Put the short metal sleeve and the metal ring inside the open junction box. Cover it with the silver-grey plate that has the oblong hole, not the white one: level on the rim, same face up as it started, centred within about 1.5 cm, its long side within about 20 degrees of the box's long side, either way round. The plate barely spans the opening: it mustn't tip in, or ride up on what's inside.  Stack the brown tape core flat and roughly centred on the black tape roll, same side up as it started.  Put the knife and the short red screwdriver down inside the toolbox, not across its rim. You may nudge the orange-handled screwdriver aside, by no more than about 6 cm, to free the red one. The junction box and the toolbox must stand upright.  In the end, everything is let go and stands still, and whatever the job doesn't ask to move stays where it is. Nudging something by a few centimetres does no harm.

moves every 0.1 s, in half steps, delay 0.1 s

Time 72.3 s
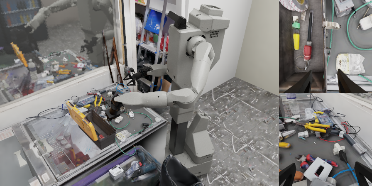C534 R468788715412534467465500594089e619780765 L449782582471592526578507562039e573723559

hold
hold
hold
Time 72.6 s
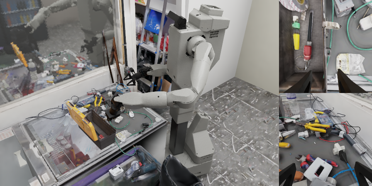C534 R468788715412534467465500594089e619780765 L449782582471592526578507562039e573723559

done
